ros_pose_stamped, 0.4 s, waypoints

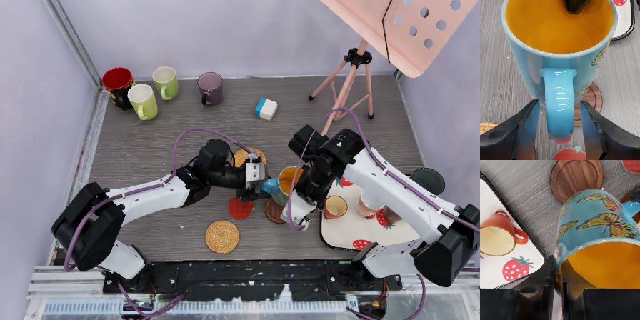R 183 -145 170, -6 21 -98, 51 85 15, 7. L 212 -50 143, 0 -95 -32, -99 4 -14, 42. Camera -172 10 951, 50 2 -86, -1 -100 -2
right_pose: {position: {x: 0.1831, y: -0.1447, z: 0.1697}, orientation: {x: -0.260, y: -0.959, z: -0.095, w: 0.057}}
right_gripper: {position: 0.0068}
left_pose: {position: {x: 0.2125, y: -0.0498, z: 0.1426}, orientation: {x: 0.531, y: -0.615, z: 0.443, w: 0.379}}
left_gripper: {position: 0.0425}

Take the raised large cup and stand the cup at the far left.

right_pose: {position: {x: 0.1830, y: -0.1446, z: 0.1697}, orientation: {x: -0.260, y: -0.959, z: -0.095, w: 0.057}}
right_gripper: {position: 0.0000}
left_pose: {position: {x: 0.2131, y: -0.0504, z: 0.1442}, orientation: {x: 0.530, y: -0.615, z: 0.444, w: 0.379}}
left_gripper: {position: 0.0373}
